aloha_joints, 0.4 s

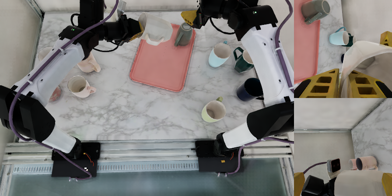R joints 11 95 98 -31 -42 65, 437 -113 364, 54 77 -34, -12 -33 -94, 90. L joints -22 98 85 -20 41 -49, 398 19 275, 33 -85 -41, -13 -47 87, 7. Camera -34 7 810, 32 -1 -95, -2 -100 0
[-0.377, 1.713, 1.484, -0.351, 0.715, -0.858, 0.08, 0.193, 1.654, 1.717, -0.533, -0.737, 1.134, 0.97]

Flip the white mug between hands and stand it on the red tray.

[-0.507, 1.941, 1.877, -1.027, 0.161, -0.506, 0.00, 0.219, 1.947, 1.937, -0.811, -0.238, 0.614, 0.94]
